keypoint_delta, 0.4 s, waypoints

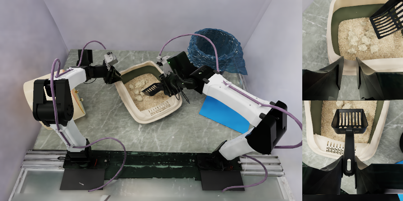R 85 651 470, -40 77 50, 78 -1 63, 22. L -154 713 603, 84 38 38, 41 1 -91, 26. Camera 848, 1 84 54, 100 -2 0

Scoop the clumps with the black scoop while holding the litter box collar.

R485486510542524490510524462 L499515490500508492496512500
